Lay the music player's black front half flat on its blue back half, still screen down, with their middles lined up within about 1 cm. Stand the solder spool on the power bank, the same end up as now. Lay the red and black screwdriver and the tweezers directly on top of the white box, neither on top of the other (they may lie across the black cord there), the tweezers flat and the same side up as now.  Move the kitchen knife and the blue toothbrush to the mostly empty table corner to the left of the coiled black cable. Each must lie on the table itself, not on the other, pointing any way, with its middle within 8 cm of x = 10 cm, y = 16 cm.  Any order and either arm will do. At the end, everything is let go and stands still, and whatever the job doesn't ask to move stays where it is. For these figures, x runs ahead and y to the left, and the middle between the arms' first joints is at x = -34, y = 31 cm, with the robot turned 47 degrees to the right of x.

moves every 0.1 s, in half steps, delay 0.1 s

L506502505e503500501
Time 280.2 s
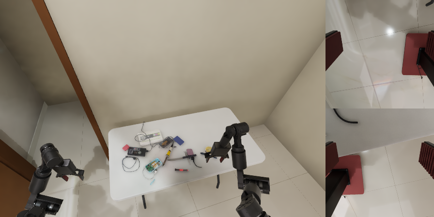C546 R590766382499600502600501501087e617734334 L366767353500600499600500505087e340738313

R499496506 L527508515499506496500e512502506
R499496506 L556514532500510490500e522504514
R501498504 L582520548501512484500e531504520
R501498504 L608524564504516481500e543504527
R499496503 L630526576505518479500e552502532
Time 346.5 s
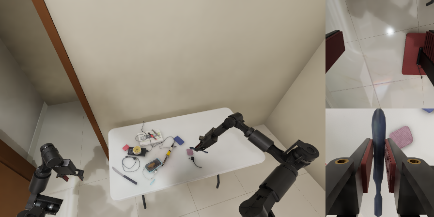C546 R562759403466593510532501595014e649672336 L365767353500600498600500505084e340738313

hold
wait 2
R495500503e498502501
R482508510501502502500e491512508
R463514516501504504500e481526518
R443524520499504506500e469540529
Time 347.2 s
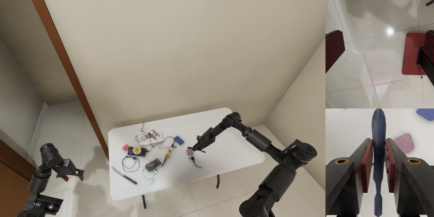C546 R558759403466593511532501595014e646674338 L365767353500600498600500505084e340738313

R421530523497504507500e453552537
R401536522496506508500e437560543
R382542518496506508500e422564546
R363544512496504508500e408566546
R346546502496502508500e390566544
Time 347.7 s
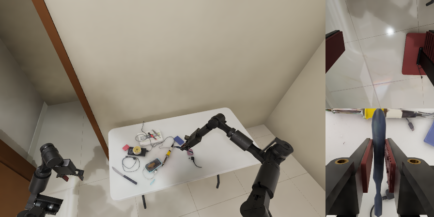C546 R536768409461591511538505592014e632688348 L365767353500600498600500505084e340738313

R332546489495502506500e376562539
R321546473493502505500e362556532
R312542457494498502500e351548523
R311538441e343538511
R311532424498496497500e341528498
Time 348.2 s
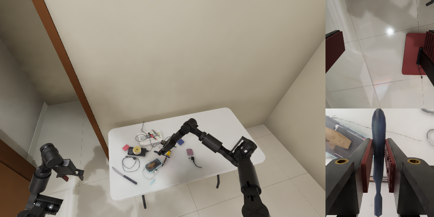C546 R493780404458591507540511591014e599702355 L365767353500600498600500505084e340738313

R319528411499494496500e340520486
R327520401502492496500e348512473
R342516395504492495500e356504463
R357512392505492494500e367498455
R376508394505492494500e381492451
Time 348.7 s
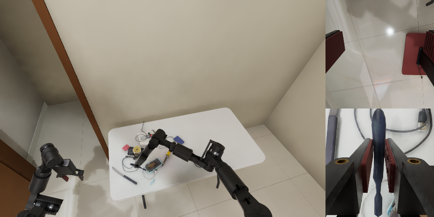C546 R448787379463593507537508593014e560705349 L365767353500600498600500505084e340738313

R396504399507492495500e397492449
R417500411507492495500e417492453
R435500426507492495500e434490458
R453500445505496497500e451492468
R473500468e475496481
